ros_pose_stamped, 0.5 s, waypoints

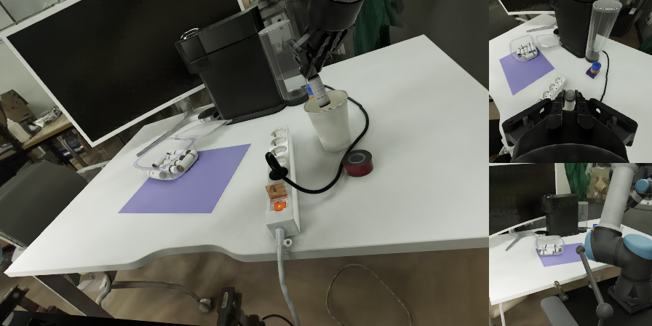R 588 -367 185, 42 49 -76, 70 -71 -7, 20. Camera 40 -443 361, 76 42 -50, 24 -89 -39
pose: {position: {x: 0.5884, y: -0.3666, z: 0.1848}, orientation: {x: -0.874, y: -0.342, z: -0.305, w: 0.161}}
gripper: {position: 0.0203}

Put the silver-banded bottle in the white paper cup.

pose: {position: {x: 0.5915, y: -0.3613, z: 0.1556}, orientation: {x: -0.849, y: -0.322, z: -0.365, w: 0.206}}
gripper: {position: 0.0000}
